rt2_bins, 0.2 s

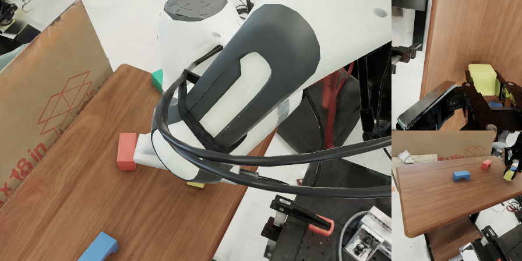R 494 -79 33, 0 0 -100, 97 24 0, 29. Camera 299 291 707, 28 -53 -80, -88 -47 0

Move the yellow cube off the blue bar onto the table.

0 128 128 127 128 128 128 255
